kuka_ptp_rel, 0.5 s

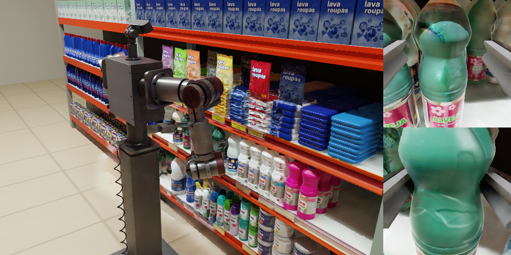R joints 95 -82 -130 -74 74 -28 -55, 401 -101 173, 88 46 -10, 46 -89 -1, 62. L joints 72 89 9 -74 64 100 -115, 372 146 192, 99 -13 -8, -13 -99 0, 72. Camera -766 -1443 892, 55 76 -34, 81 -59 0

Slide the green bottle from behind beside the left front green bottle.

R: GRIP(22.3)
L: PTP_REL {A1 2.17, A2 0.67, A3 -1.82, A4 -0.16, A5 1.14, A6 3.42, A7 0.26}
L: GRIP(73.2)
